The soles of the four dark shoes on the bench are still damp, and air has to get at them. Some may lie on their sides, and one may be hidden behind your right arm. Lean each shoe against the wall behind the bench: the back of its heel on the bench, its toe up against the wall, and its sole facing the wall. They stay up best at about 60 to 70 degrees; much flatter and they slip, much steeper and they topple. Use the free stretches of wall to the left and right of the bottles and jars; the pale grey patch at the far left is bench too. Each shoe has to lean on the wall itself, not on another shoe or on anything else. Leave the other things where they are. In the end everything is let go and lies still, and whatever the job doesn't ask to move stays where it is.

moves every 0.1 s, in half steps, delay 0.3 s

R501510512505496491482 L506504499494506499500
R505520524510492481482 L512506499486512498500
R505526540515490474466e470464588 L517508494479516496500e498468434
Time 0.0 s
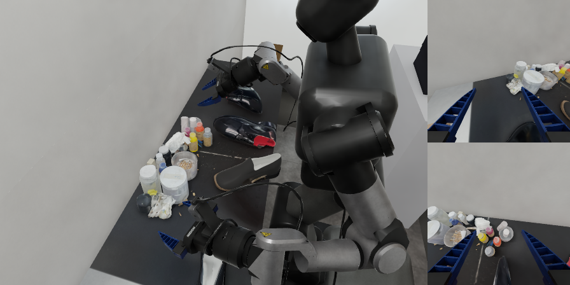C546 R490683488420559509513503599102e599676481 L472686356419528552554499584102e593671329

R503526546517490470476e468446608 L519510494475520497500e497460426
R508530551520488467467 L524514497473522495500
R506528550518486468478 L524512497473522495500
R508528551518488468471e464400603 L523512491473520497500
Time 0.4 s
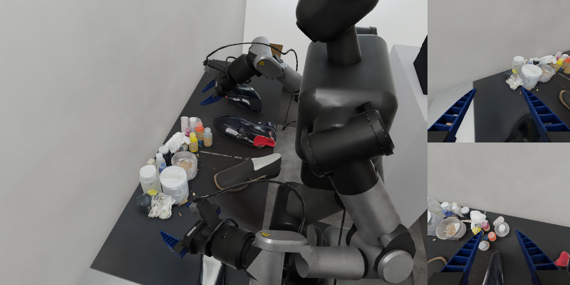C546 R492690494432573509505492600058e594667496 L476688356428538557565510575102e592666320

R508524553520488467482e460400585 L525512489473520497500
R510522553522488467477 L525512487473522495500
R510522551520488467486 L525510487473522495500
R512520549518488468487e450418534 L525508487475522497500
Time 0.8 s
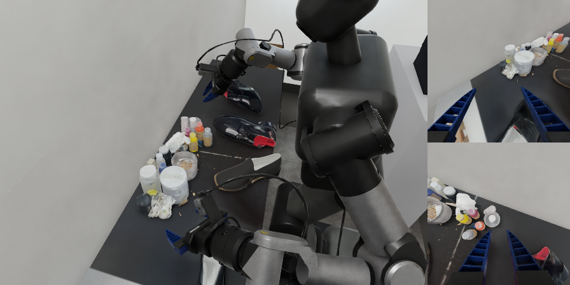C546 R494695502448584512494482598026e588653512 L481690355436549559575520564102e590661311

R512518551520490467494e447418526 L527510487473522497500
R513512555522490467492 L526510485473520495500
R512512551520488467500 L528510483473520497500
R514508551518490468500 L528510481473522497500
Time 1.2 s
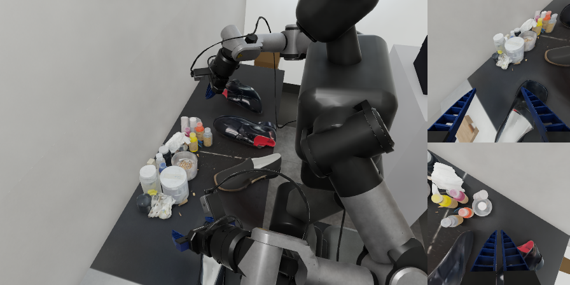C546 R497700511467592520480472594004e578638519 L486692353448562559584527546102e587655304

R516508552520490467500 L530512480475522495500
R517502556521490469500 L530510478475522495500
R519500556521490469500 L530512478473520497500
R521494560521490469500 L530514478473520497500
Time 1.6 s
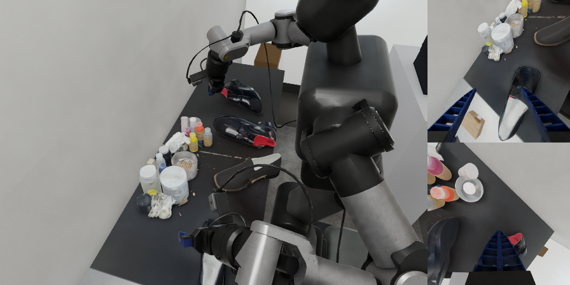C546 R500703521488594531464467587000e568627519 L492694350459574553591532527102e585649299

R521490556519492472500 L528514481477520497500
R513490541514496480500 L518508486484512498500
R512488531511498487500 L513508488488508497500e494472487
R513488529507498489500 L511510489490508499500e496472486
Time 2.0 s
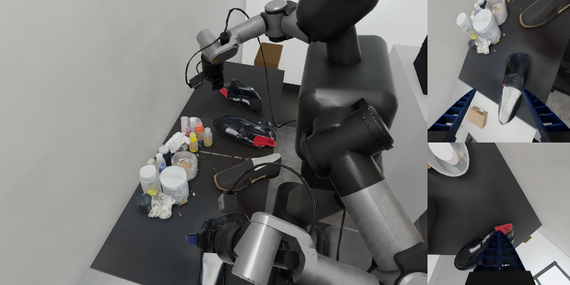C546 R506703533507590543450466580000e559618516 L498697345468584544594532506102e583643294

R511488527507498489500 L513512490492508499500
R511490523505498491500 L511510493494506499500
R508492517505498493500 L507508495496504498500
R508492513504500496500e489476493 L507506495496502498500
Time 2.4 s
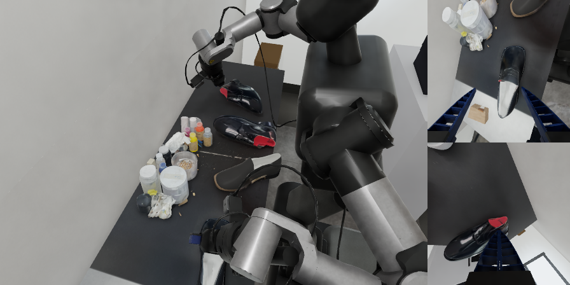C546 R508701537513587547447466577000e556615515 L500699344471587540595532500102e582640292

R505494511504500496500e489474491 L505506495496502498500
R502490516 L505506495
R501494512504500498500 L505504495496504500500e497484494
R503494510502498496500 L505506495e497484492
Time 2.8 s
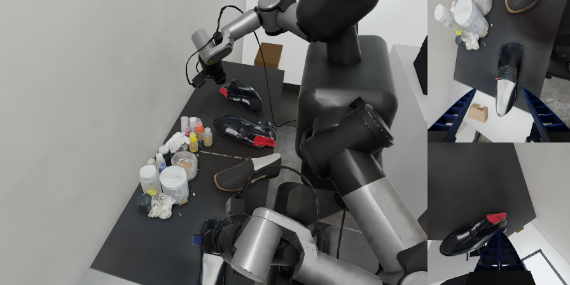C546 R510700540516585550444466576000e554612514 L501700343472588539595531497102e582638292

R503496510e489478491 L506506497
R503496506e489478491 L504504498
R499492508
hold
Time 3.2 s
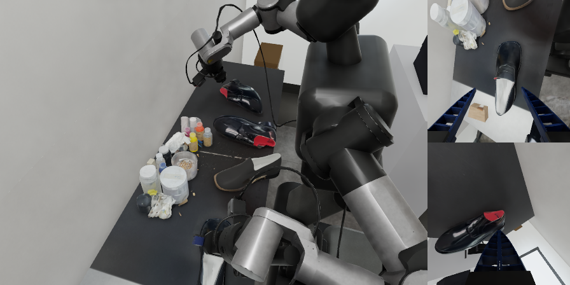C546 R510700541517585549443468575000e553610513 L502701342473589538595531495102e582636291

hold
hold
R505524511 L493522505497500492500
R513550523502500500500 L487546510496502484500
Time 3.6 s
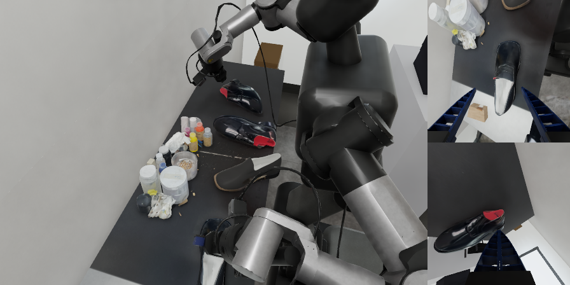C546 R510699542517584551443467575000e552609512 L502701342473589538595531495102e580637291

R524566531 L487560512498504482500
R526568529 L491566509500502482500
R521552524 L495552507499500488500
R521546522 L497548506499500490500
R521542522 L499548506499502492500
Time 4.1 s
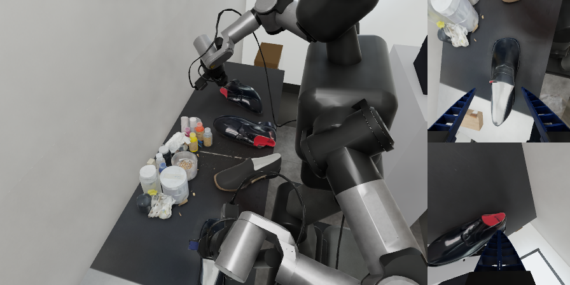C546 R513710547517584551443466575000e553613512 L501712343484592536598520494102e571639290

R522538520 L498544504499502492500
R516526514 L498528504
R513518511 L498522502
R513516511 L498522502500500498500
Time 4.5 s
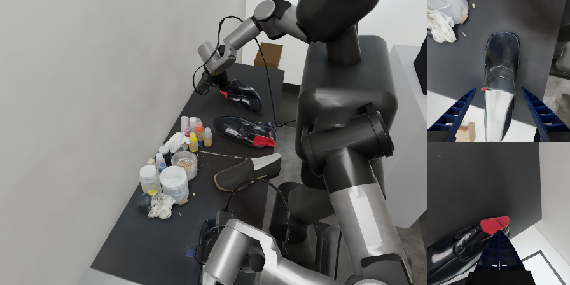C546 R516718551517584551443466575000e554618513 L501722344490593535599513493102e566643291

R513514511 L500522502
R513510511 L498516502502500498500
R513508511 L498512502
R515508510 L498510502
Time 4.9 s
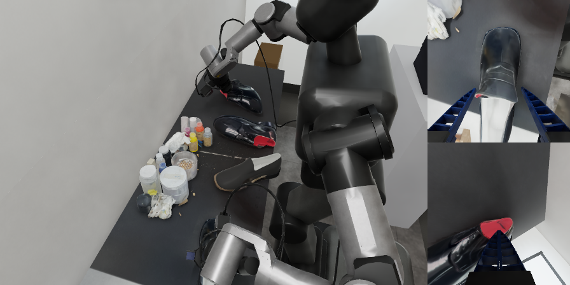C546 R518721552516584551443466575000e555620513 L501727344492593535599511493102e564645292

R515508508 L498510504
R517510510e511514505 L498510502500500498500
R519510510e511516505 L498510502
R521510508 L498506502
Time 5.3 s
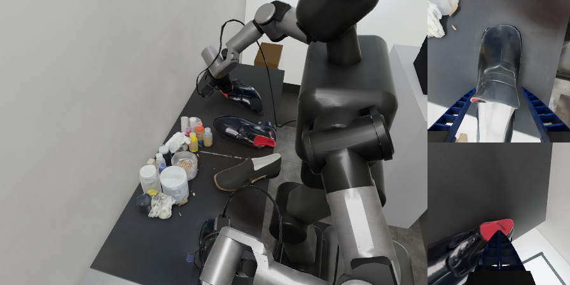C546 R518722553516584551443466574000e555621514 L501729344492593536599510494102e564647293

R519506504 L500502502500500500460
R514504502 L498500500500500500460
R512504503 L498500500500500500460
R512504503 L498500500500500500460
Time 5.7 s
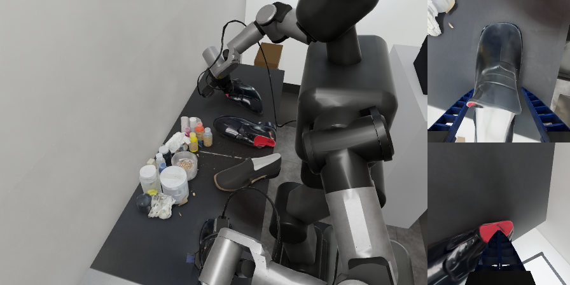C546 R519723554516584551443465574000e556622514 L501730344493593536599510494089e563647293

R512504503 L498500500500500500460
R512504501 L498500500500500500460
R512504501
R512504503
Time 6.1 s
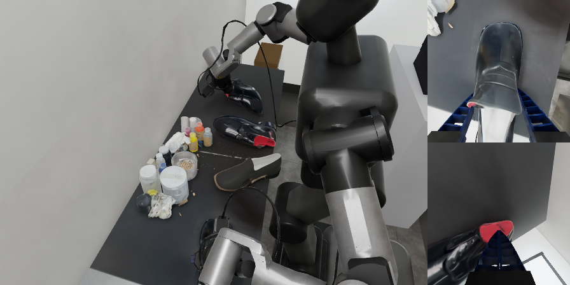C546 R519723554516584551443465574000e557621514 L501730344493593536599509494077e563647293

R512504503
R512504501
R512504501
R512504501
R512504501
R510504501
R517496504 L482474502502496504490
R521488506 L468446502507492505490
R519490506 L472454501507494505490
R517486506500502502500 L461466496511488507490
R519478508 L445466498517482510490
R517480508498500502500 L443468497514482513490
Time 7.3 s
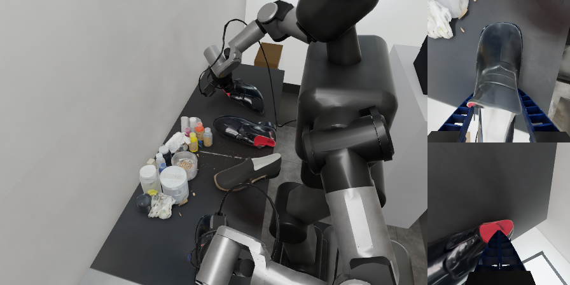C546 R521721554517584551443466575000e558620516 L497724344490592538599512498077e563646293

R519478510 L441474499516482512490
R521474512498500504500 L432474500522478514490
R515482508 L447478498515482510490
R517482510498500504500 L450478500515482510490
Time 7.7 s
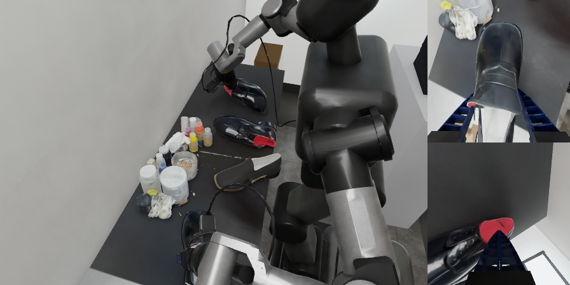C546 R525718556515585550444466575000e563616519 L487719344479586546598517511077e564648293

R521478512497498506500 L436476500522476514490
R530474517497500506500 L425472495526472517490
R530478515497500506500 L429472494526474517490
R530482517499500506500 L431474494524474517490
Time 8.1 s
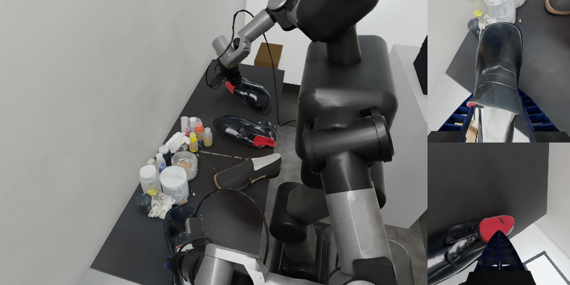C546 R529714558513586549445465576000e569611522 L476715343465578552593522528077e564652296

R532484516499500506500 L433472494526472517490
R536490516 L437472493526472517490
R536492518498500504500 L439472491526474515490
R536486514496500504500 L441472491526474517490
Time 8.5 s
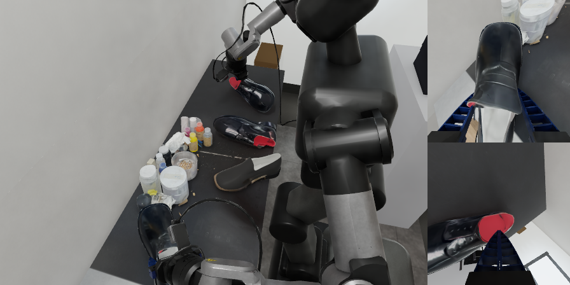C546 R535710561508588548447464576000e578606525 L463711342447563556583525550076e565659301

R536480512 L443470491526474517490
R522462501498498502514 L444472488526474517490
R511448491498496500506 L442472487526474517490
R503456490500482496506 L444472484528474517490
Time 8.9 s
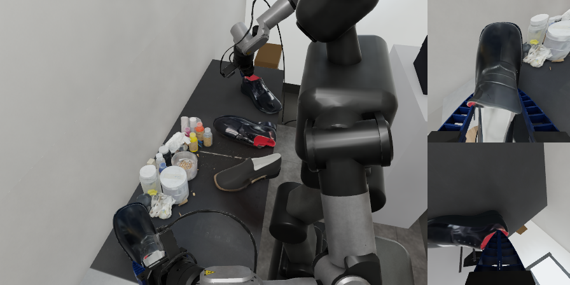C546 R542707564506588546448463577000e586601527 L452708340431547555569523568076e565666308

R503474492499466492500 L444472484528474517490
R507494495499462490512 L441472481526474519490
R510504499499464490510 L441472479526474519490
R512512499499464490515 L438476473528474519490
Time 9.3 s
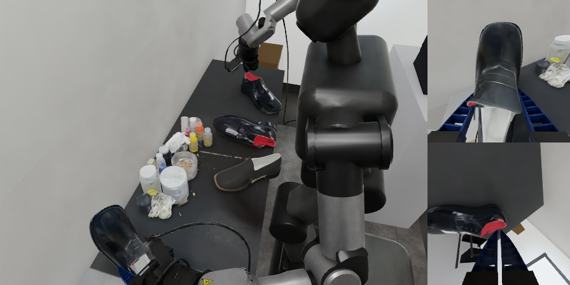C546 R544699562503589546437466570008e592597527 L441704336417529547553515583076e562672318

R514512500499464488510 L436482469526476519490
R512512501497462488515 L439496481522482514490
R508508501497464488510 L445506492517488510490
R510508501499464488516 L458510501509494507490
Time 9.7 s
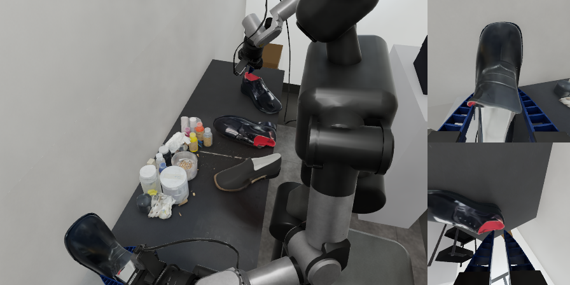C546 R545700562497589545418472550026e597595526 L430702331407511535536506593076e555677328

R506508499499464488511 L468510504506496503490
R508506499499464488517 L482500502
R506504499499464488511 L492490501
R506506501499464488517 L496486498
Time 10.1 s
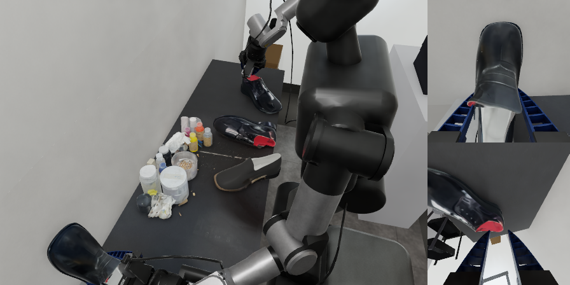C546 R546702562492591542406480526045e600594526 L422706330405506530530501595076e546677334

R504506500499464488512 L496488498
R508504501499466488517 L496490498
R508504501499466488512 L496490498
R512504503499464488517 L498490498
